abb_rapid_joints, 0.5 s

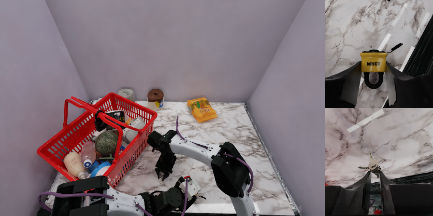R joints 49 123 96 -64 -3 74, 220 28 47, -7 3 -100, -40 -92 0, 17. L joints -77 97 34 39 -19 -7, 145 -92 67, 50 -77 -39, -84 -54 -1, 44. Camera -79 30 826, 70 1 -72, 2 -100 1
T_ROB_R: MoveAbsJ [49.5,122.8,96.4,-64.5,-3.3,73.5], vmax, fine, tool0;
T_ROB_R: g_MoveTo 16.7;
T_ROB_L: MoveAbsJ [-77.1,96.5,34.0,38.8,-18.8,-6.9], vmax, fine, tool0;
T_ROB_L: g_MoveTo 43.7;

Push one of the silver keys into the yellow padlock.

T_ROB_R: MoveAbsJ [49.2,123.3,96.0,-64.4,-4.3,73.2], vmax, fine, tool0;
T_ROB_R: g_MoveTo 1.3;
T_ROB_L: g_MoveTo 29.7;
